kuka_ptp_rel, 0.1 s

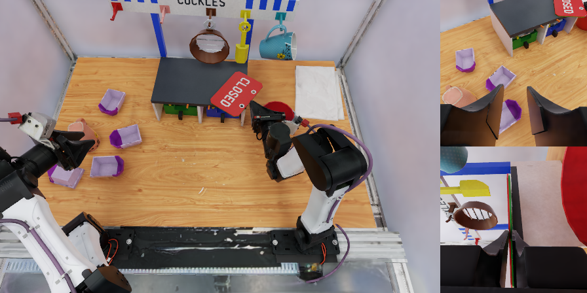R joints 21 106 26 78 17 91, 418 -164 130, 100 7 -4, -4 0 -100, 5. L joints 44 37 46 -46 71 36, 214 294 260, 84 -50 -21, -51 -86 0, 34. Camera -112 -39 855, 46 -1 -89, 0 -100 2

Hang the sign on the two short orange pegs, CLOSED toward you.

R: PTP_REL {A1 0.35, A2 -4.23, A3 -0.88, A4 -3.03, A5 -1.96, A6 -2.78}
R: GRIP(0.0)
L: PTP_REL {A1 -0.12, A2 -0.39, A3 -0.20, A4 0.38, A5 -0.24, A6 -0.68}
L: GRIP(34.3)
